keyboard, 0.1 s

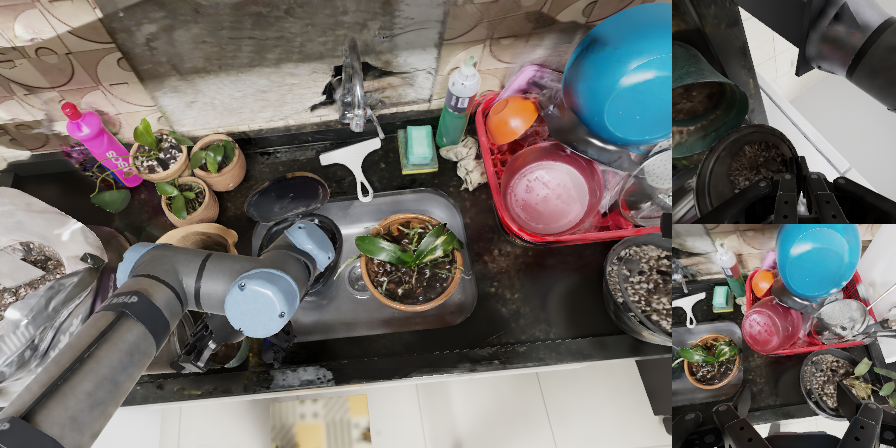R 386 481 208, 4 89 45, 100 -3 -3, 87. L -303 723 91, -74 50 -45, 6 -62 -78, 7. Camera 895, -6 91 41, 100 7 0

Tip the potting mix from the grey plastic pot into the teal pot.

L> d4 f1 k1 j3 x7
